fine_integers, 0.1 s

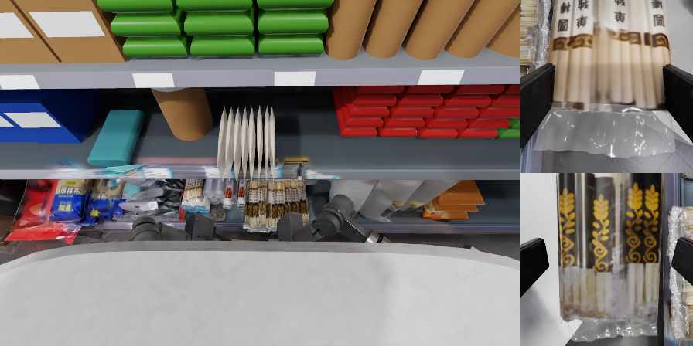R 269 -18 250, 0 41 -91, 100 0 0, 94. L 271 143 241, 0 -57 -82, -100 0 0, 68. Base. Camera 62 -1 1122, 52 3 -86, 2 -100 -3
26908,-1759,25009,-19895,-19814,-4280,9379,27144,14293,24116,18793,-18680,5860,6791,0,0,0

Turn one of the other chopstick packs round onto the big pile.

26920,-1700,24695,-19896,-19807,-4266,9375,27150,14275,24094,18820,-18658,5853,4742,0,0,4
